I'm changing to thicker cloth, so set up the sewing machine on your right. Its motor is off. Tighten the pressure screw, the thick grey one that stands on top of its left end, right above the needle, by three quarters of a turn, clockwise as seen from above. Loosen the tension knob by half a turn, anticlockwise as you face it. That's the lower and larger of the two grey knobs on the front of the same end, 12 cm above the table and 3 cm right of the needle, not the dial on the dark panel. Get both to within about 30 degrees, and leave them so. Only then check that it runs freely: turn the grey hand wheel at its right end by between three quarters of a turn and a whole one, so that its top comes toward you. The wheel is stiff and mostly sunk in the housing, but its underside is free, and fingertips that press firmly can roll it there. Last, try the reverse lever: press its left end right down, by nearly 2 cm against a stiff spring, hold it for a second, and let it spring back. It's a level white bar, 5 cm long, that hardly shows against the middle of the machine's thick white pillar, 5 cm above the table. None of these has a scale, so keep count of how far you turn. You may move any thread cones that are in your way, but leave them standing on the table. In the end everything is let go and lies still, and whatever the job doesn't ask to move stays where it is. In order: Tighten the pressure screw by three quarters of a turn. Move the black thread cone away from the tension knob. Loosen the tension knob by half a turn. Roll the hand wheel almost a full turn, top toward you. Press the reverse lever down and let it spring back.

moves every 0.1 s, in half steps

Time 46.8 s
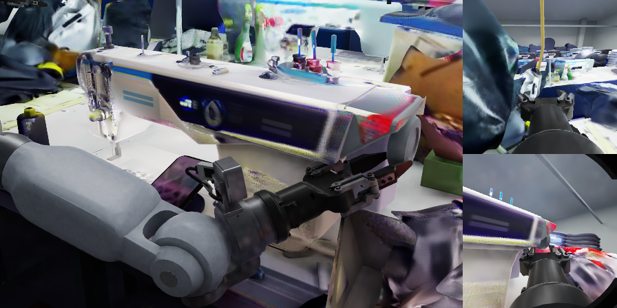C523 R562563407590474534532487406045e414556411 L369543634565528571574500433090e239550550

R496500511497498500500
R495502516497494500500
R496504521497494500500
R495504519497494500500
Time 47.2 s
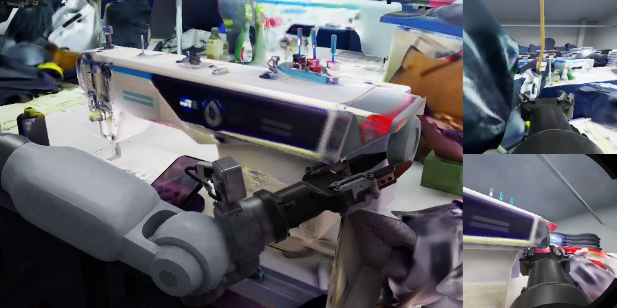C523 R562563407590474534532487406046e414556411 L369543634565528571574500433090e239550550

R495504519497496500500
R496504518
R496504518497494500500
R496504518496494498500
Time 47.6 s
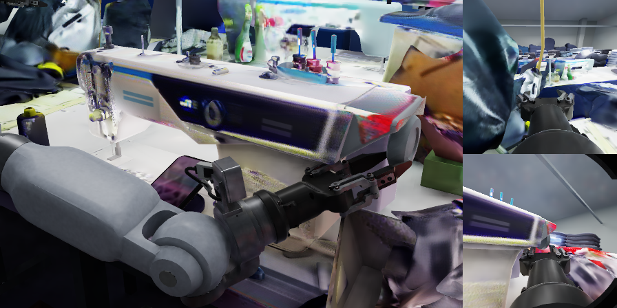C523 R562563407590474534532487406047e414556411 L369543634565528571574500433090e239550550

R496504518497496500500
R496504518
R496502518497494500500
R496502518496494501500
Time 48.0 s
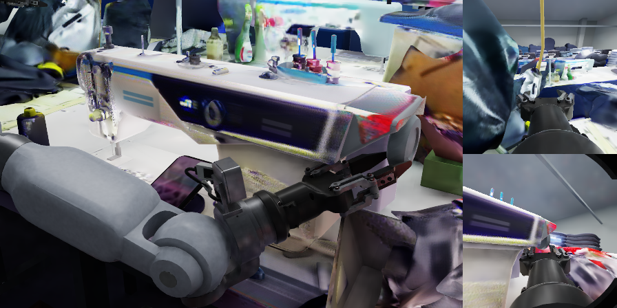C523 R562563407590474534532487406047e414556411 L369543634565528571574500433090e239550550

R496504518
R496502518
R496502518
R496502518
R494512528496494501500
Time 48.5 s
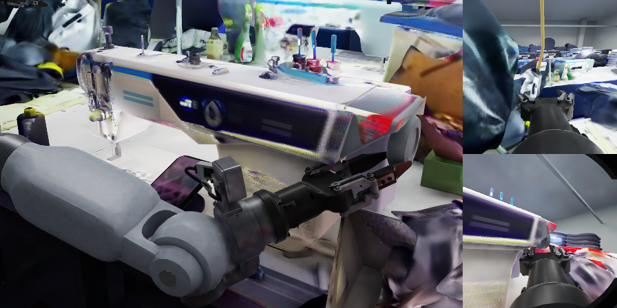C523 R562563407590475534532487406047e414556411 L369543634565528571574500433090e239550550

R491520535496492501500
R493524541494490502500
R496526544495490504500
R500520546494490502507
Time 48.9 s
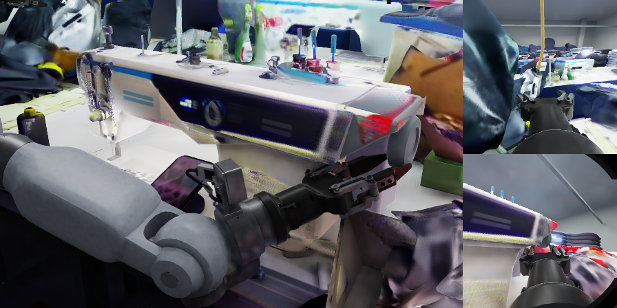C523 R562565408590475535532487406049e414556411 L369543634565528571574500433090e239550550

R503512543493492501500
R506500541494492499500
R508486537495494496500
R510476530495494494500
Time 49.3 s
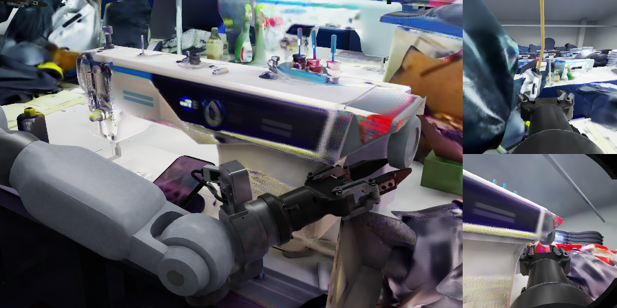C523 R564568411591477536533486407049e416555412 L369543634565528571574500433090e239550550

R514466525497496492500
R511486504499500498500
R508506484501504502500
R501496472502502499500
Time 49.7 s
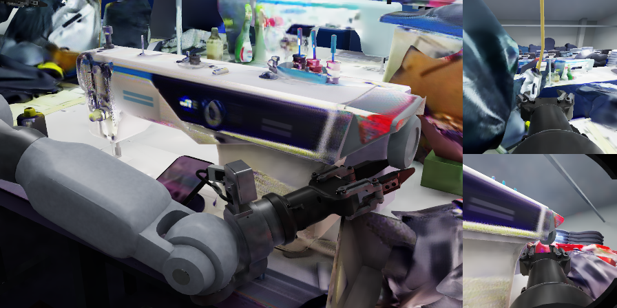C523 R565568411591477535533486407046e417553412 L369543634565528571574500433090e239550550

R491490466502502496500
R487478470
R486472478500500497514
R488476494
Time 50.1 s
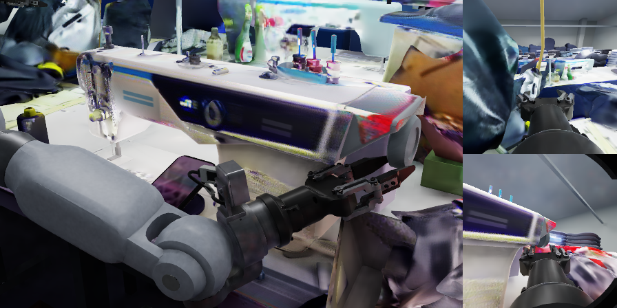C523 R563564406590475535532487406053e415554410 L369543634565528571574500433090e239550550

R492488509499500498496
R494500515500498500489
R496504518497496500491
R494512525496494501500
